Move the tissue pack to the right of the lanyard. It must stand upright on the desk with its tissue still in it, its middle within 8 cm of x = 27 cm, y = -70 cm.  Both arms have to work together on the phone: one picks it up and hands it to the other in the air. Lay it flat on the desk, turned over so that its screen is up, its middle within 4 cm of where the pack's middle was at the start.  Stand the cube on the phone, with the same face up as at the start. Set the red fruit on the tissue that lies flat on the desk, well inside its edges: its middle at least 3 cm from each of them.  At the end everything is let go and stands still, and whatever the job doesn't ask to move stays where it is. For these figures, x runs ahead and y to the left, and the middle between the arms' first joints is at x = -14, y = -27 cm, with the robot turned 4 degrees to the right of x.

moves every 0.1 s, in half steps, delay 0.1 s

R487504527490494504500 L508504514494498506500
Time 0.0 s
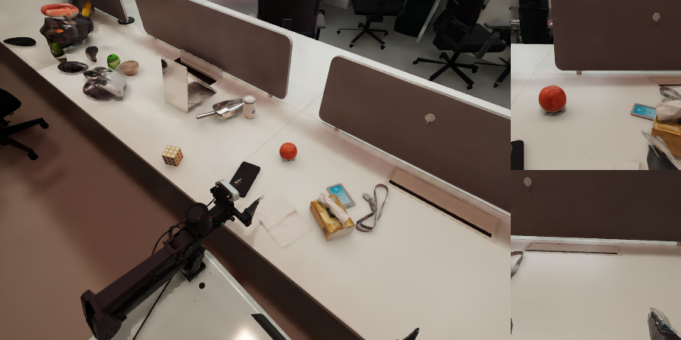C551 R597666269561497579579495439088 L492672368574497567567500426088

R473508553480488508500 L515506530488498511500
R460502580471484511493 L526498553484496515500
R454496594467482509493 L535492569481496518500
R449500606462478509491 L546498586474494525500
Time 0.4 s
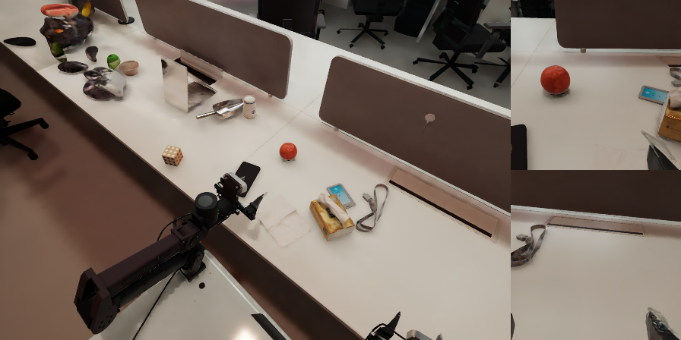C551 R588670284548520586588491453082 L497675377571518568569498428088

R448504611457476510494 L552502597468494530500
R444510612453472509492 L554512609462492536500
R441516612452470507494 L554524612457492539500
R438518612450468506492 L551528606455492540500
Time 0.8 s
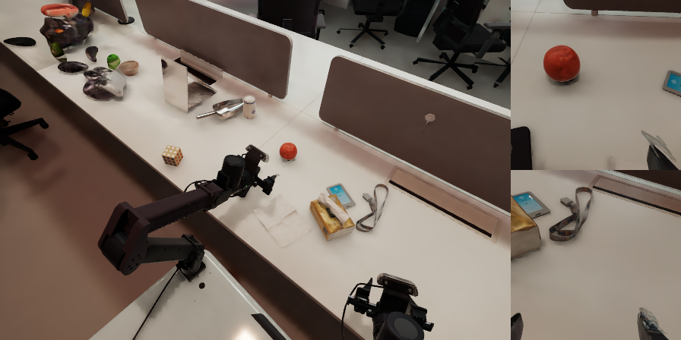C551 R579671305533545583594486471073 L507675395563545564573496431088

R437520610450466503494 L546530603455492540500
R438520606449464502492 L539530593458492537500
R438522603449462499495 L533530584460492536500
R441520595451464497493 L529526571461492532500
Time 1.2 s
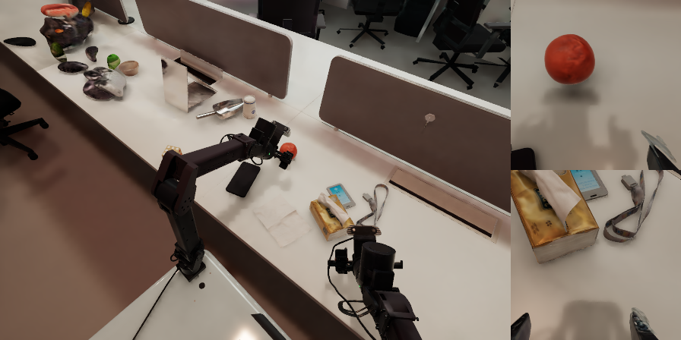C551 R567675329514570570599483497064 L518678416546573550577496436088

R444520586452464496495 L523522561464492529500
R452518571458468496494 L514520547468494525500
R458518557462472495500 L512516538474494522500
R468514539470478495500 L502512520481496515500
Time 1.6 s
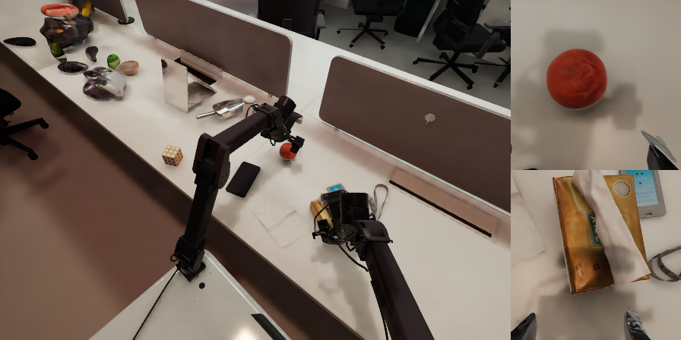C551 R556678349502587550596484523056 L526681430532588535579495439088

R477510525475482497500 L493508504488496511500
R490506507484490498500 L492500497494498506500
R496504493492496500500 L493498498
R497498491 L493498498
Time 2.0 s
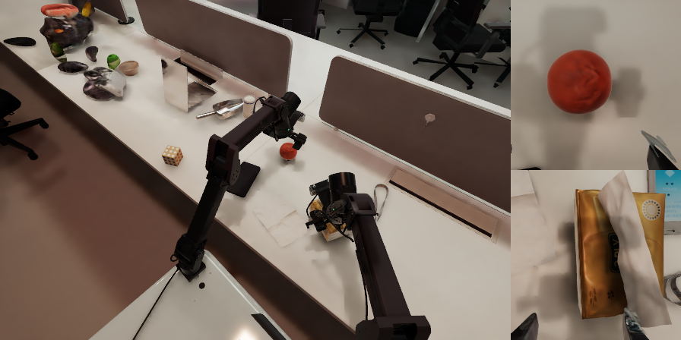C551 R552681354500592538593486533055 L526682432527592529580496441088

R499496496 L494498500
R499498496 L494498500
R499498496 L494498500
L494498500
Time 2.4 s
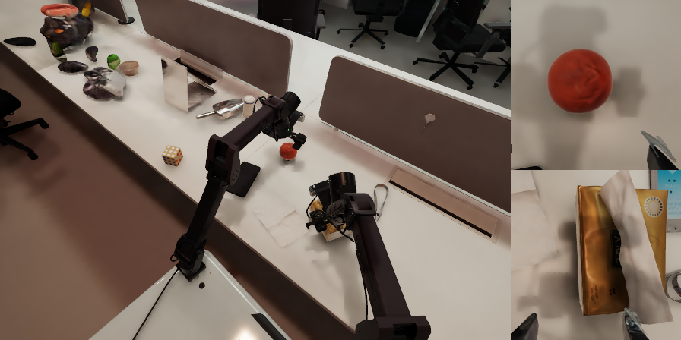C551 R552681354500593538593487534055 L526682432526592529580496441088

hold
hold
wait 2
R491514511 L504518510503500497500
R485530522501498499500 L511540520509500495500
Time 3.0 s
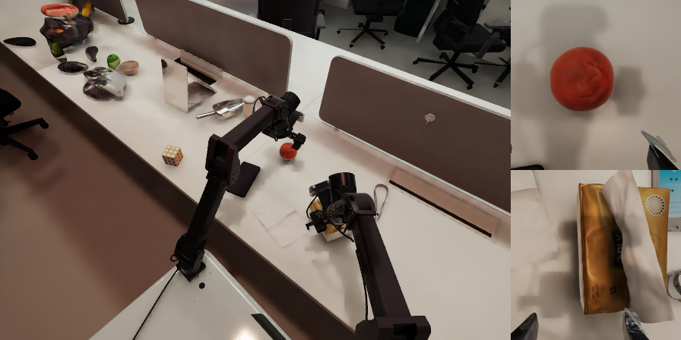C551 R552681354499593538593487534055 L526683432526592529581496441088

R484552535501496499500 L518558533512500492500
R486564541 L525560540514500489500
R499560542 L526560544513500490500
R508552543 L525570540510500493500
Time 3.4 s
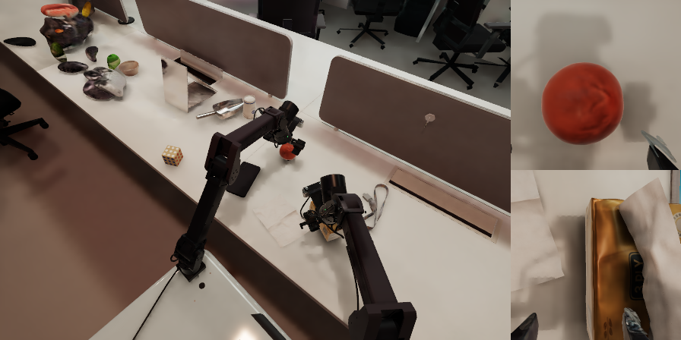C551 R549690359499593537592487536055 L528694437529589534581496441088

R525530537 L521556527504502496500
R539516532 L518536522
R535514516 L512516513
R520520506 L508504509
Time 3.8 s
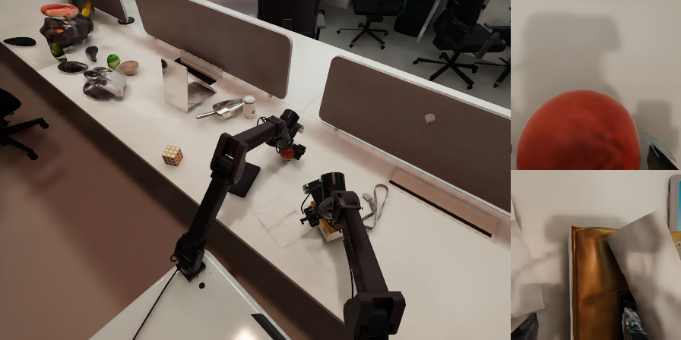C551 R553695366499592539592486536055 L530704441530588536581496441088

R504534502 L507500504503500497460
R493544501 L506500503501500499460
R496534501500498500493 L504502502501502499460
R500516506503498500493 L503502500500502500460
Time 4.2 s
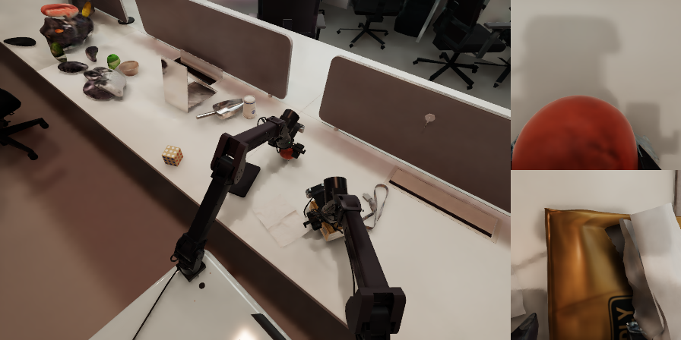C551 R555703366499593537592487536052 L531704442531588537581496441069

R498504504503500500460 L504502502500500500460
R500498503501500501460 L503502500500500500460
R501496501501500501461
R501496501501500501461
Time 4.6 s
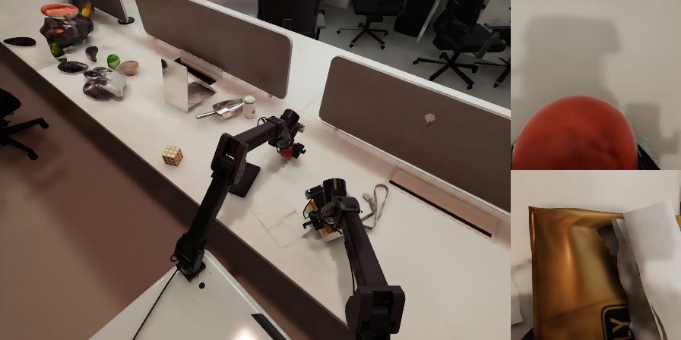C551 R554704366499593537592487537039 L531704442531588537581496441069

R501496501501500501461
R501496501
hold
hold
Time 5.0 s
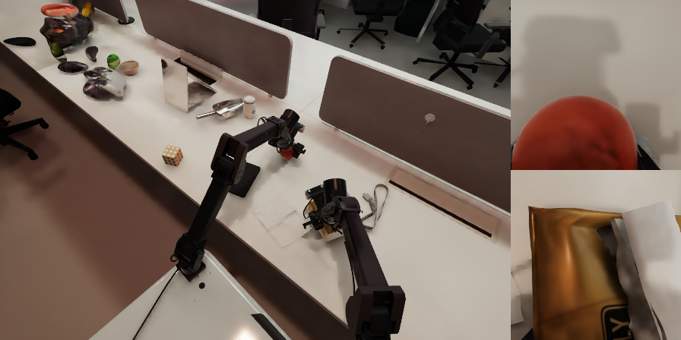C551 R554704366498593537592487537039 L531704442531588537581496441069

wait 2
R509476495501504499490 L497484489
R519454488501508499490 L495466474500502500490
R540434467500516500490 L489454442500504500490
R559424452500524500490 L489444416501506499490
R586434431499534499490 L488450392503508497490
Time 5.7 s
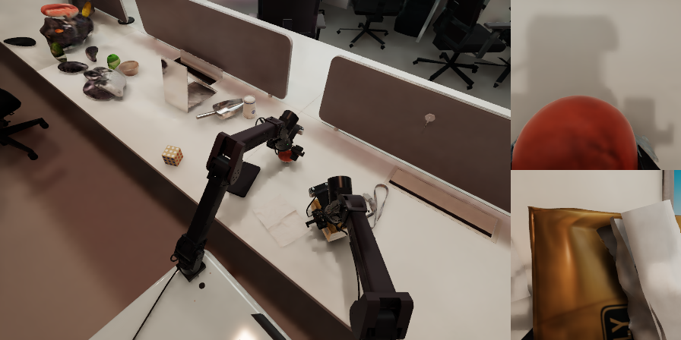C551 R557695362499593538594488533039 L529701434530589534580496440069

R601452417497540497490 L484464377503508497490
R608474411497542497490 L482478368503506497490
R611486411500542497490 L483484367503506497490
R611494411503542497490 L483488369506506497490
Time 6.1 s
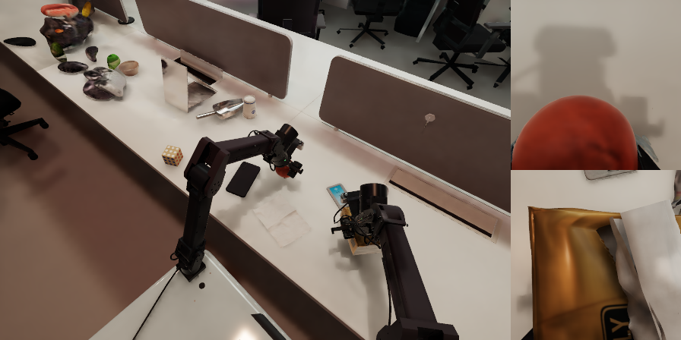C551 R577686346508593535599488509039 L525696408532589532576496435069

R612496412503540497490 L480490369506506497490
R612496412503540497490 L482498371504506496490
R614498411500540497490 L482504374503506497490
R612498409500540497490 L485518395503504497490
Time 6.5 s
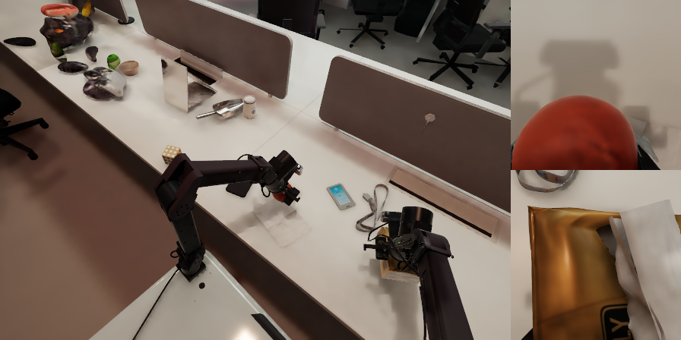C551 R599685328517593532598488483039 L521696381535588531571497430069

R611500408500540497490 L486526416
R611504408500540497490 L491532450503498497490
R610508409500540497490 L496530476
R605526410500540497490 L503518494
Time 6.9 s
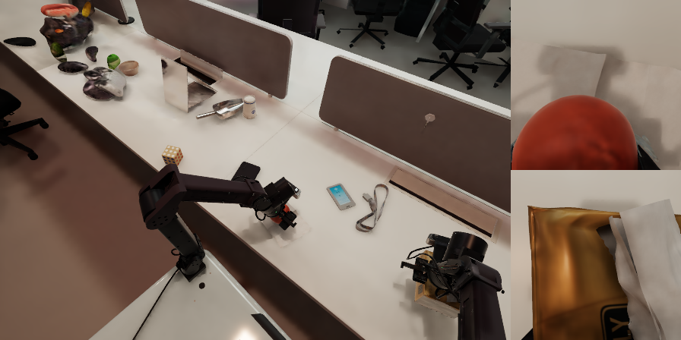C551 R621685310525593527590487458039 L518702365536588530569497428069

R601538415500540497490 L503510503
R585556430499534499490 L501504504
R575568442499530499490 L499504501
R549572462499520499490 L497504500
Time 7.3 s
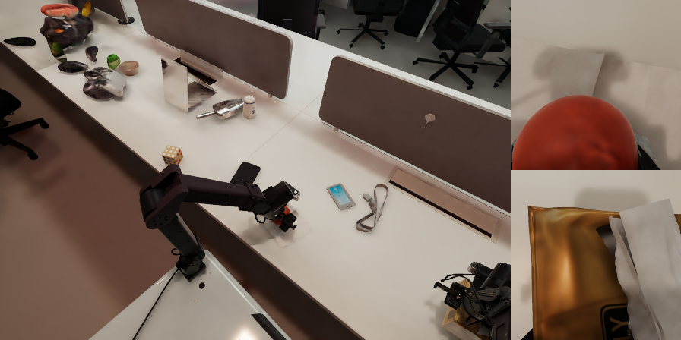C551 R640692294532593520577487437039 L518703365537587532570496429069

R533562477500514497490 L497504500
R520542492500508497490 L497504500
R511530497 L497504500
R507518499 L497504500
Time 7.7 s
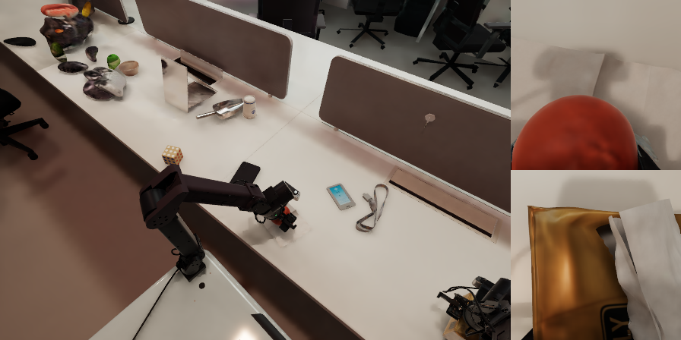C551 R645702290533593518572487432039 L518703365537587532570496429069

R506512497 L497504500
R504508499 L497502500
R503508497
R504508496 L497504500
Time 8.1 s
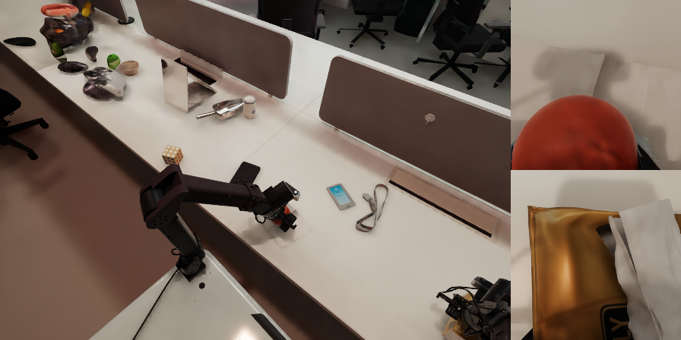C551 R645703290534592518572487432038 L518703365537587532570497429069

R504508496
R503506497
R503504497
R501502499
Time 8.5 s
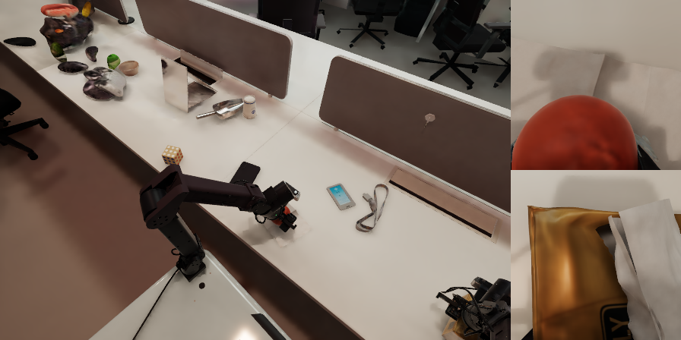C551 R645704290534592518572487431038 L518703365537587532570497429069

hold
R500502500500500500508 L497502500501502501520
R499502501 L497502500501502501520
R497502503500500500527 L496496498499500501516
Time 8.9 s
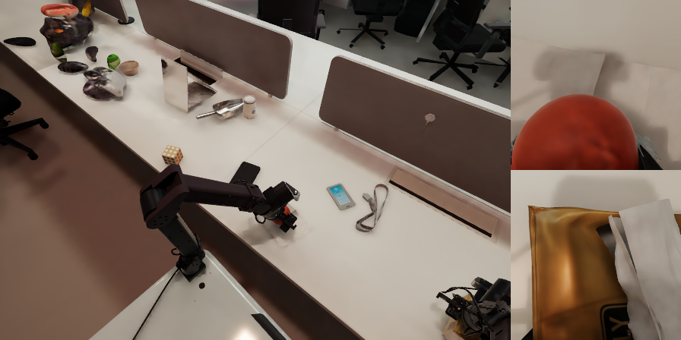C551 R646704290534592517571487431039 L518704365536587532570497429078

R494502503499500501527 L503482500
R491486503500500503516 L496442496
R492468500 L488406490
R487444495 L464398523494492500500
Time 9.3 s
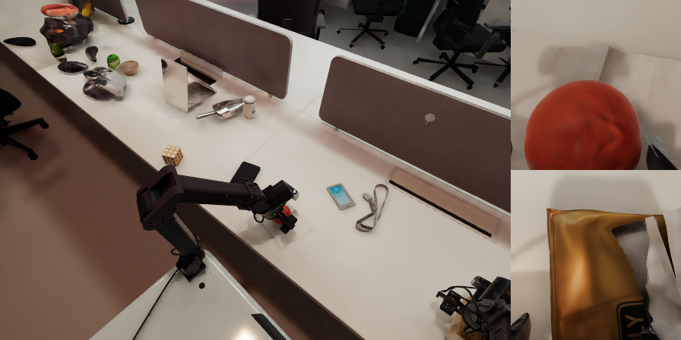C551 R646702290534592516571486431065 L516696364536587532570497429087

R483424494 L439414555486484505500
R475406491 L419440583480480505500
R466398488 L417452590477482502500
R469424488 L417480596477482497500
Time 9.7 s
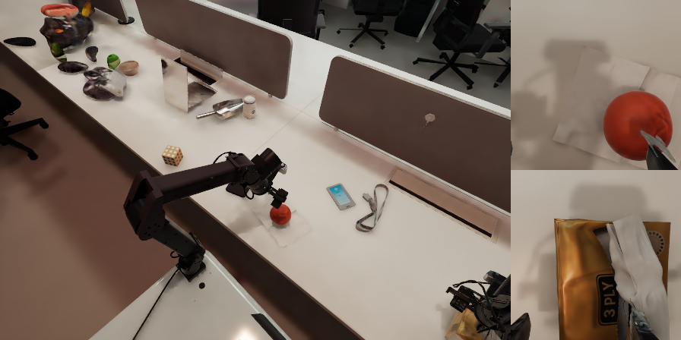C551 R644685289536592517571485431065 L503682380529592528581492442087

R476456492 L420500596479482492500
R482486495 L426524593480482488500
R486494497 L434536590483482485500
R490496498 L450540575488484484500
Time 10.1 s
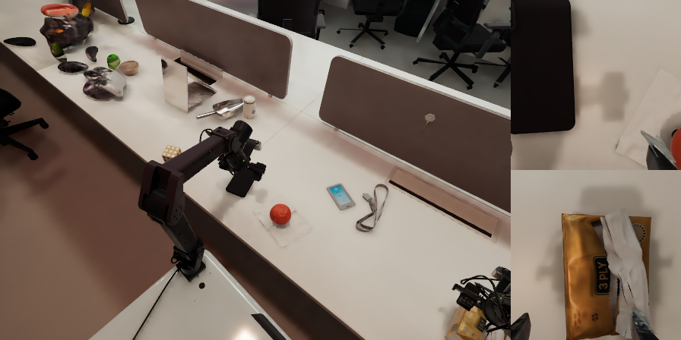C551 R642680288535592516571486431065 L486688398529594519589481459087

R492496500 L463538566493486484500
R492496500 L488516539500494489500
R492496500 L502496517503500492500
R493496501 L511486506504504493500
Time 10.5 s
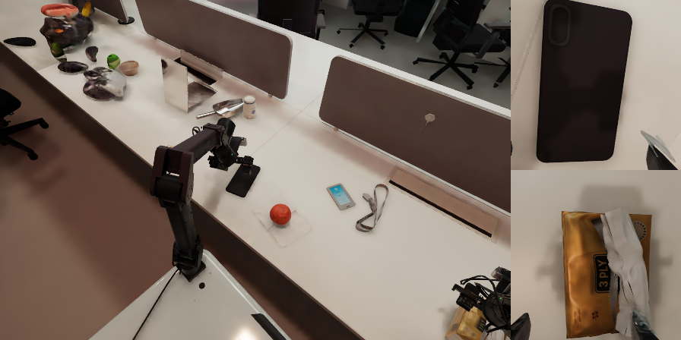C551 R642680288534593516571486431065 L480694406531594517591475467087

R496498501 L510486504506504494500
L510488504504504496500
L508488506504502496500
L506490503
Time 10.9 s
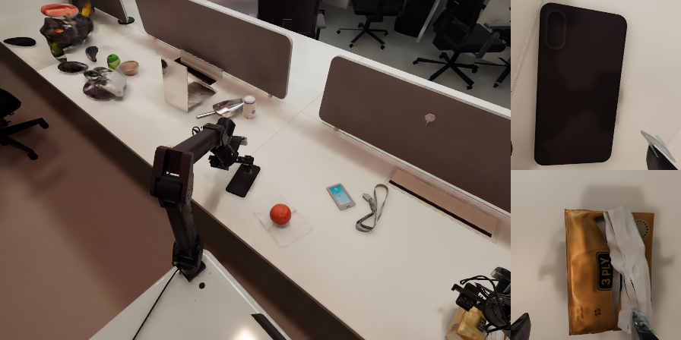C551 R641679288534593517571487431065 L481694406533593517591475466087

L504492502
L501496501
hold
hold
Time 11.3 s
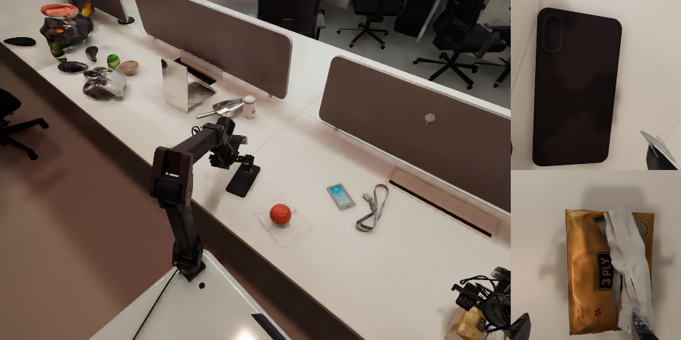C551 R641679288533593517571487431065 L481693407534592518590474465087

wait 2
L508516506507502516500
L514534512512504530500
L518556519519506546500
L514570523521504557500
L505566523522500549500
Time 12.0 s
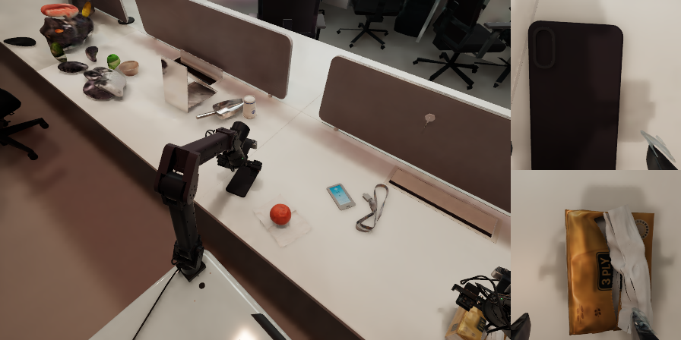C551 R641679288533593517571487431065 L486699409516595525591496458087

L500558517518498536500
L493540513509496521500
L491526508504496510500
L490516504501496504500
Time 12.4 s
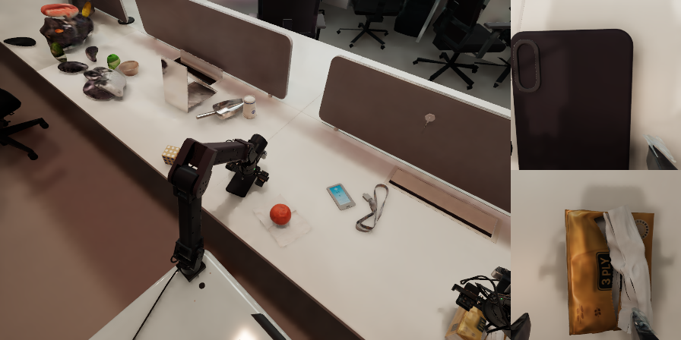C551 R641679288533593517571487431065 L488708411499594533588517456087

L489514503
L483510502
L479506504
L477508505497498497500
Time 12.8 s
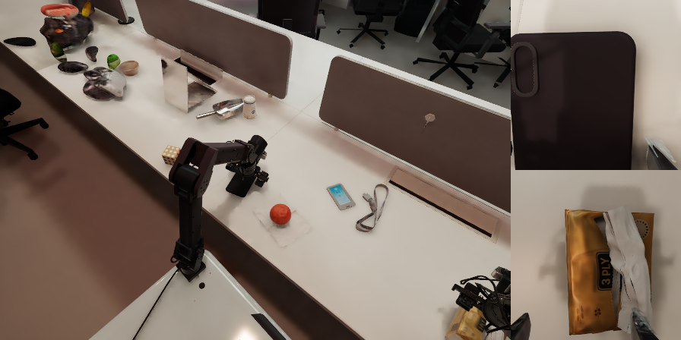C551 R641679288533593517571487431065 L488709411498594534589517457087

L482510504495498491500
L487514501491498481500
L489516500488500476500
L492516500488500479500
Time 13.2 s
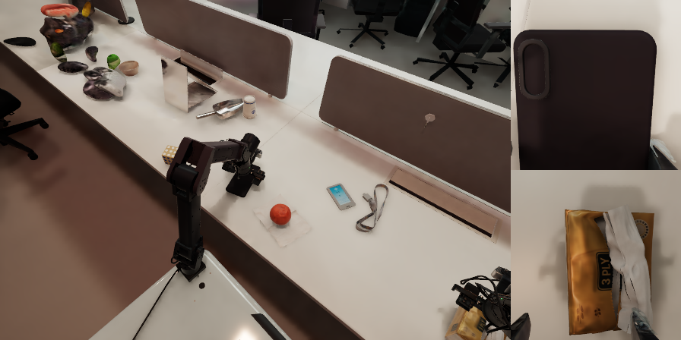C551 R641679288533593517571487431065 L485711412507595530590506457087

L492512500490500484500
L494512500494500494500
L496510498
L493508498499498501460
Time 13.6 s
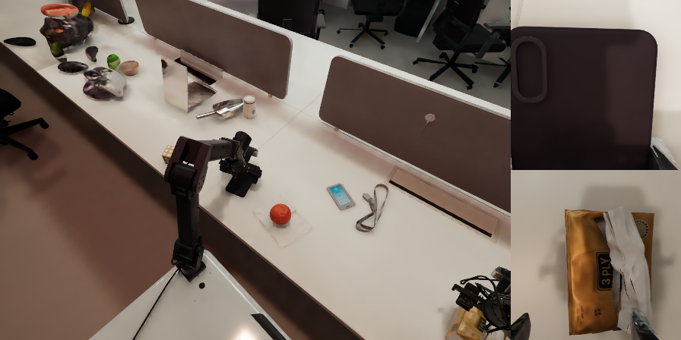C551 R641679288533593517571487431065 L485712412517595525590495457087

L493508498499498501460
L493510498500498503460
L493508498500498503460
L494508500500498503460
